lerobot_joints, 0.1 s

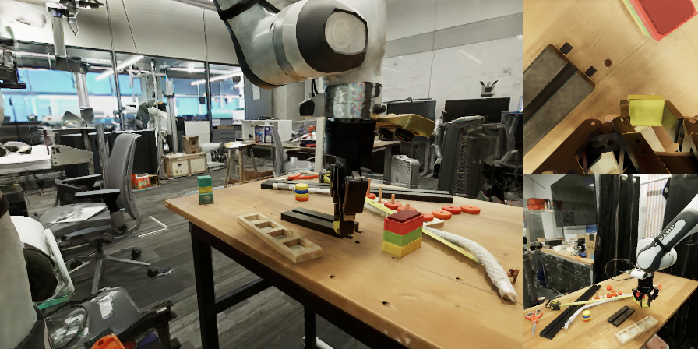R joints -7 -2 -1 -143 1 139 -145, 455 -60 50, -2 1 -100, -68 -73 1, 32. Camera 64 -313 227, 64 74 -20, 76 -65 -3
{"j1.pos": -6.8, "j2.pos": -1.6, "j3.pos": -0.7, "j4.pos": -142.5, "j5.pos": 0.5, "j6.pos": 138.9, "j7.pos": -145.1, "grip.pos": 38}

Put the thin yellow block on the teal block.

{"j1.pos": -4.6, "j2.pos": -11.2, "j3.pos": 1.5, "j4.pos": -141.6, "j5.pos": 0.6, "j6.pos": 129.4, "j7.pos": -144.5, "grip.pos": 0}
